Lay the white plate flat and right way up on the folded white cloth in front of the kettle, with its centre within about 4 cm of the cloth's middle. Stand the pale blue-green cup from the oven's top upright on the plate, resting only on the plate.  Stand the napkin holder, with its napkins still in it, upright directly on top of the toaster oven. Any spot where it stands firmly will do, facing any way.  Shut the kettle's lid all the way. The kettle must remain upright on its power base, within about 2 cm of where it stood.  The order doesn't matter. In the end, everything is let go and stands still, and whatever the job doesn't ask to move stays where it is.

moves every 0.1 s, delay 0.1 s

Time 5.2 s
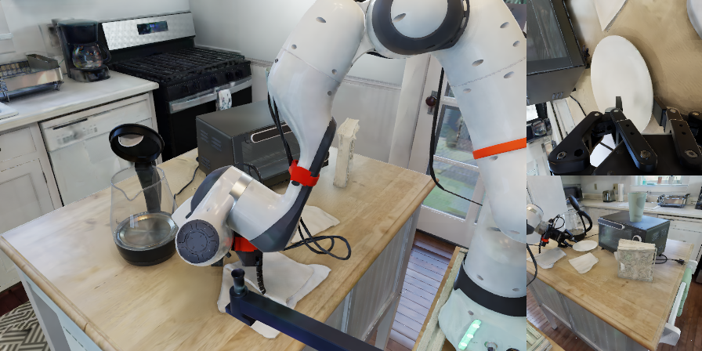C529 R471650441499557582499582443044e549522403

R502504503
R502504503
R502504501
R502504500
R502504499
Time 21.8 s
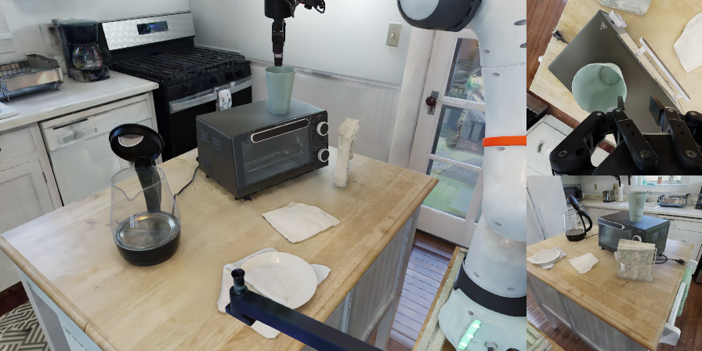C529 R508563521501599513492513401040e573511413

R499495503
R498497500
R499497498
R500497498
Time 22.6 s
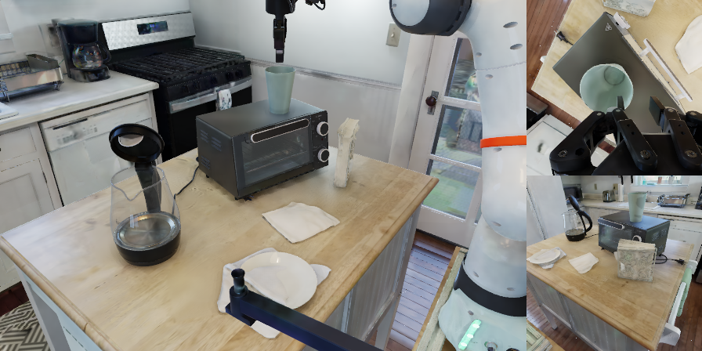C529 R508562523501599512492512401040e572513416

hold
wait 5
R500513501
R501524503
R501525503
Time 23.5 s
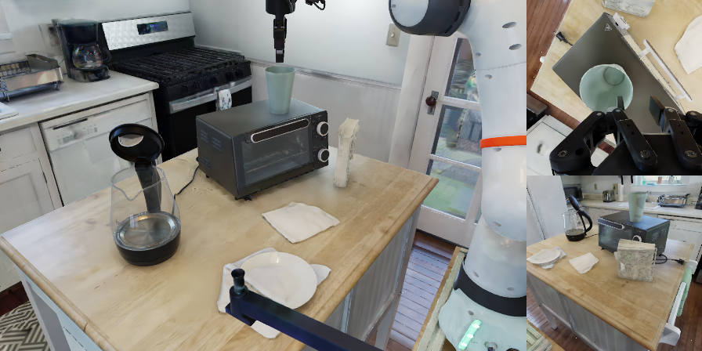C529 R508563522502599511492511401040e571513416

R500527504
R499525504
R499523504
R499518503
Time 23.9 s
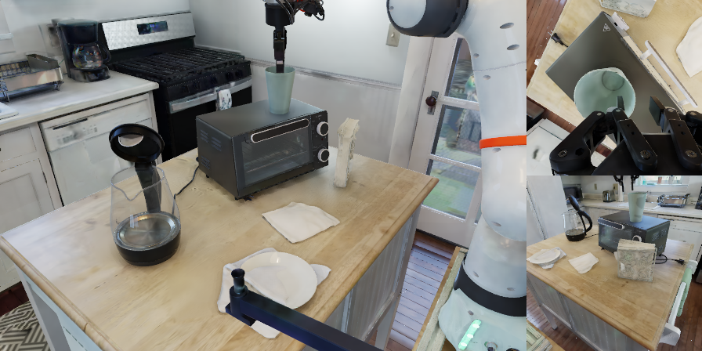C529 R509571524503599510492511401040e571513416

R499516502
R499514502502499502500
R498513502502499502500
R498513501
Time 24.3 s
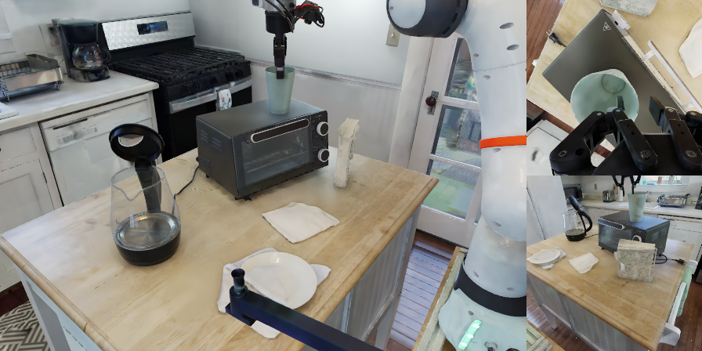C529 R509574524503599510492511401040e571514416

R498512501
R498512501
R498510501
R498508501
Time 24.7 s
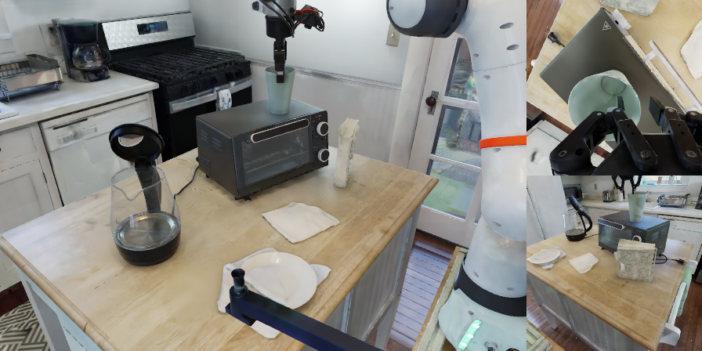C529 R509577524503599510492511401040e571514416

R498506500
R497504500
R497503500
R497503500
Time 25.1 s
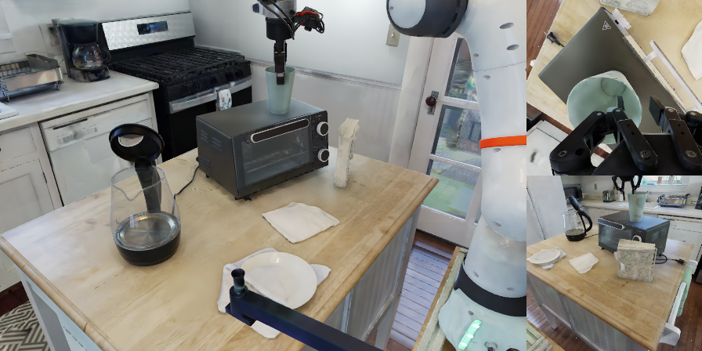C529 R509578525503599510492511401040e571514416

R497503500
R498502499
R499501497
R500499496
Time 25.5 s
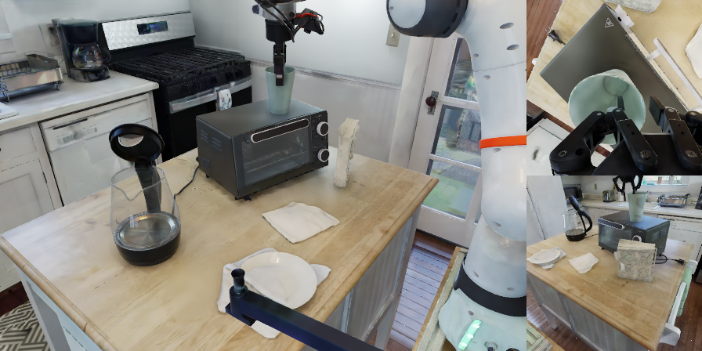C529 R508579526502599512493512401040e571513416

R500497496
R501497497
R501498498
hold
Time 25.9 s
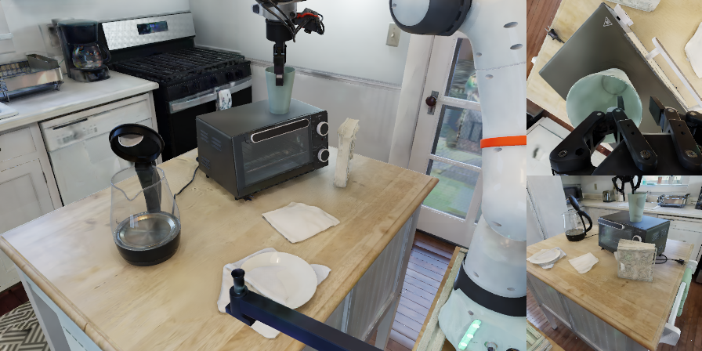C529 R509578525501599512493512401040e572513415

hold
hold
hold
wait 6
R500500502500500500460
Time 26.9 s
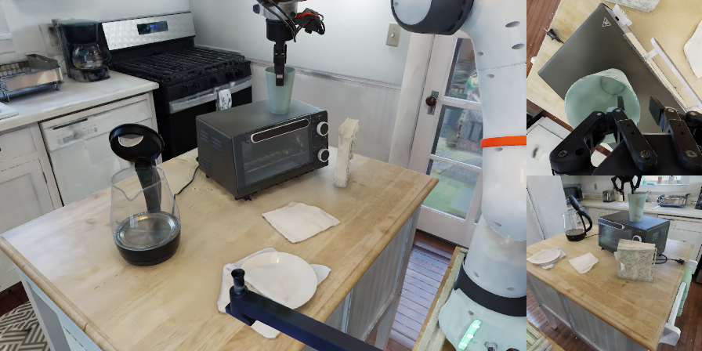C529 R509578524501599512493512401040e572512415

R500500502500500500460
R500500502500500500463
R500500502500500500473
R500500502500500500482
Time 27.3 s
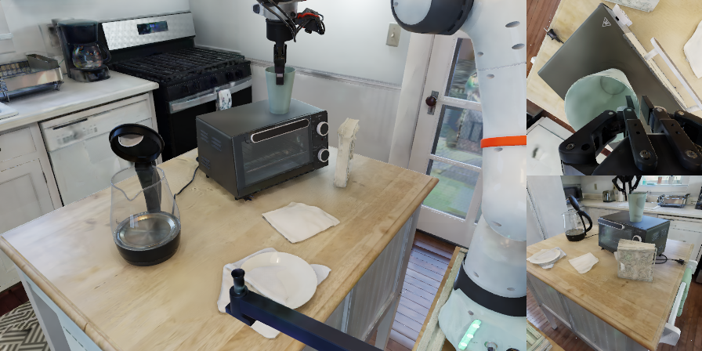C529 R509578524501599512493512401013e572512415

R500500502500500500491
hold
hold
hold
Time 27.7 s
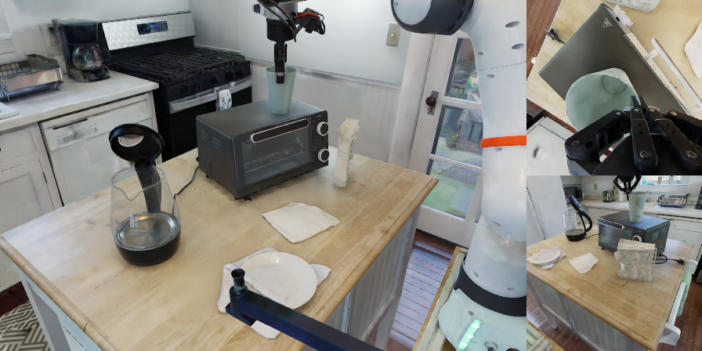C529 R509578525501599512493512401003e572512415

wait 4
R500486499
R500471498
R502451492
R504437487
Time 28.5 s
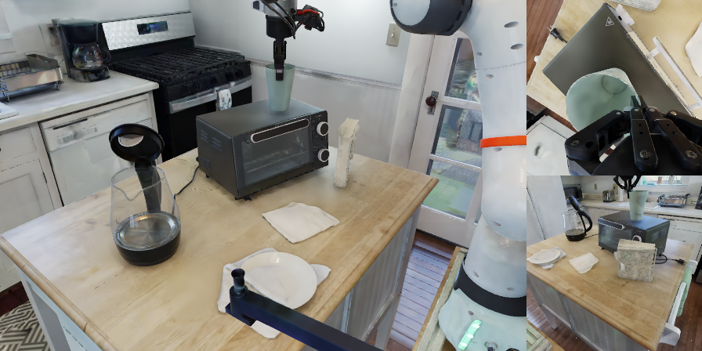C529 R508575525500599513493513401003e572513415

R506436483
R508440481
R508460485
R507478489
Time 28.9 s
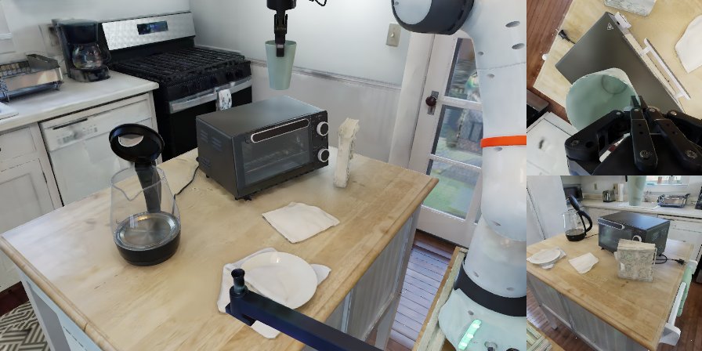C529 R508557522500599513493513401003e572512415

R506491493
R506498494
R505498494
R505498494
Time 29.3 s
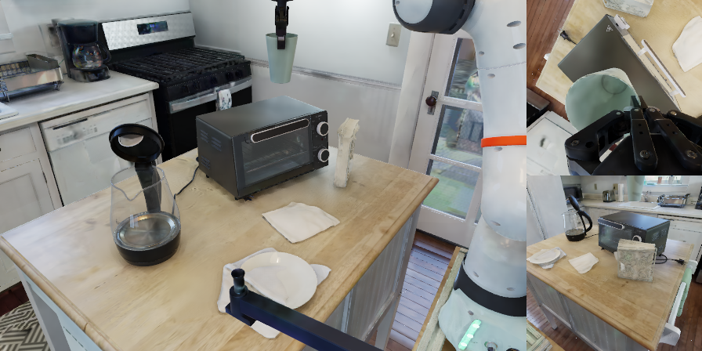C529 R509554521500599513493513401003e573512415

R504498495
R503497497
R503497498
R502498499
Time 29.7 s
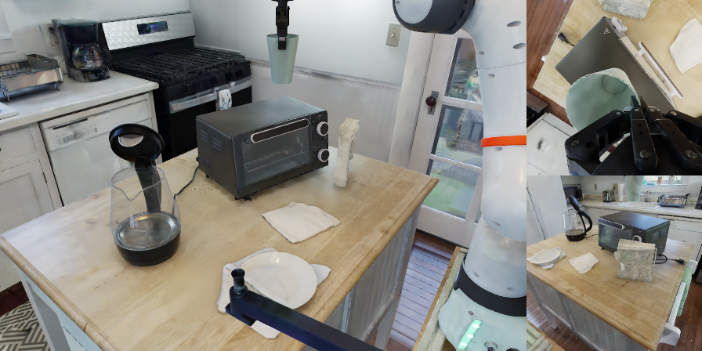C529 R510554520501599512493512401003e573512415

R502499499
R502499499
R502500499
hold
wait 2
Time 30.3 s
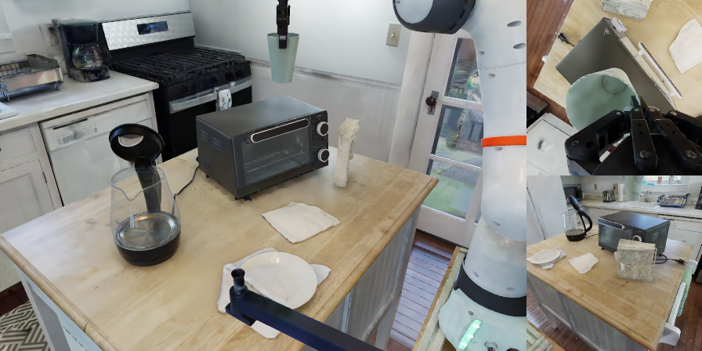C529 R510553520501599512493512401003e573512415

hold
hold
hold
hold
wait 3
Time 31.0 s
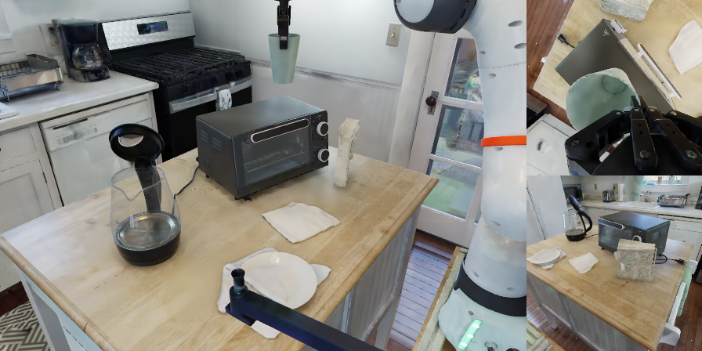C529 R510554520501599511493512401003e573512415

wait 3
R499500502
R497500499e500500499
R491503492e501497495
R483507480499499501496e503493489
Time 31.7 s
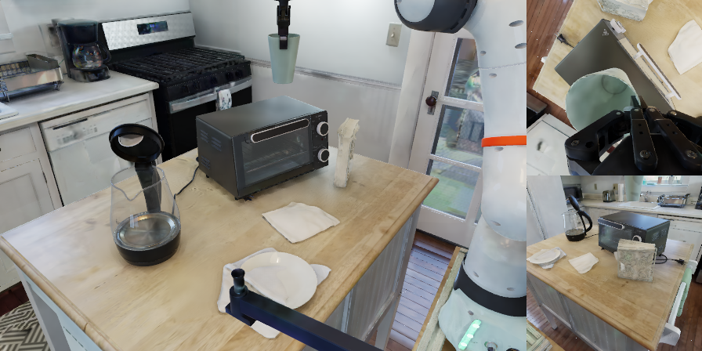C529 R510554519501599511493512401003e573511414

R473511465498498503496e506489481
R464515450498497504496e511484474
R459520433497496504496e517480467
R458524417497496504496e523477461
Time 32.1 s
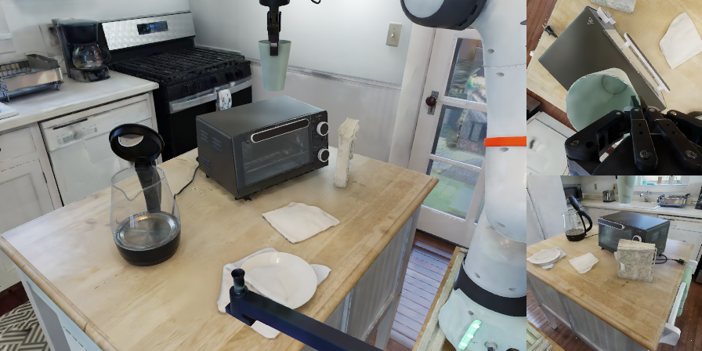C529 R502557509500600509495509401003e574509410

R460528403497495504496e529476456
R466532391497494503496e536476453
R474536380498493502496e543477452
R484539373499493502496e549479453
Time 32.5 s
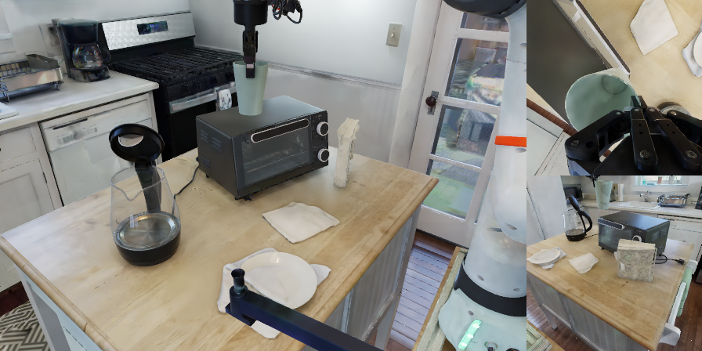C529 R486567475497600504501504400003e581503397

R496542371500492502496e555482454
R509545373501492501496e559486456
R522546380503493501496e561490460
R533547390504493501496e562494464
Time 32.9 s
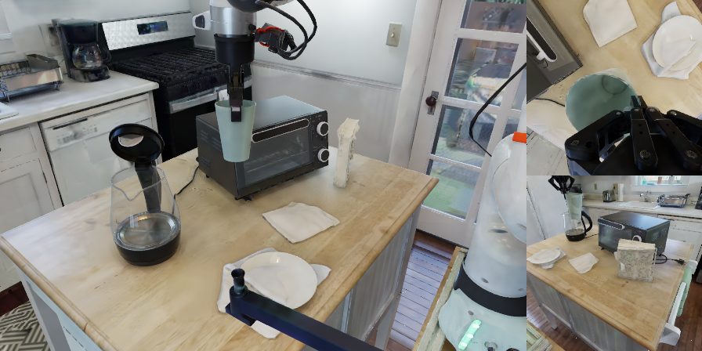C529 R483579439498600502510502400003e591499386

R540546402505494501496e561498469
R545544416506494502496e559501473
R545540432506495502496e555504478
R542535447506496503496e550506482
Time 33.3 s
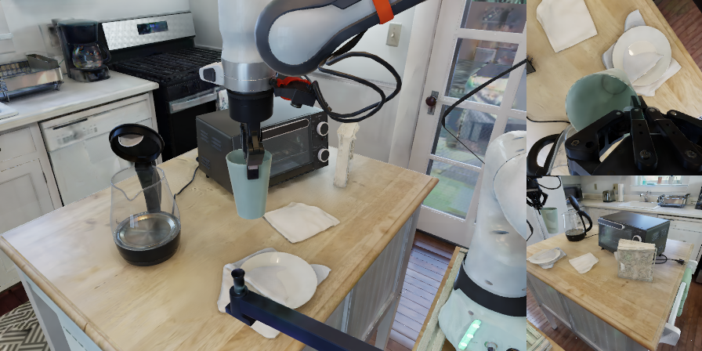C529 R496597404501600506519506402003e608498377

R536528461506497503496e542506486
R527519474505498504496e534506490
R516510486504499504496e524505493
R506501496502500504496e514503495
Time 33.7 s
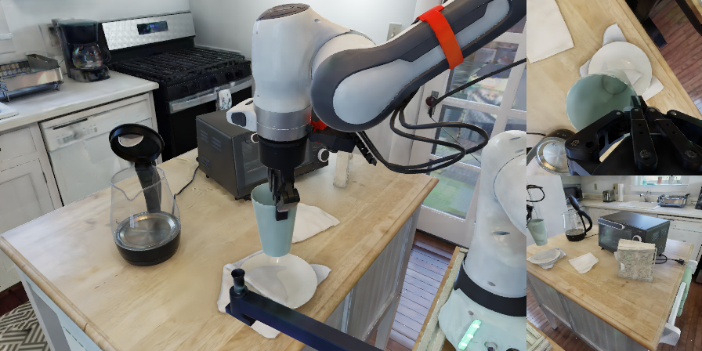C529 R506606393500599511523510403003e617499374

R498496501501501503496
R493493503501501503496
R491493503
R490493503
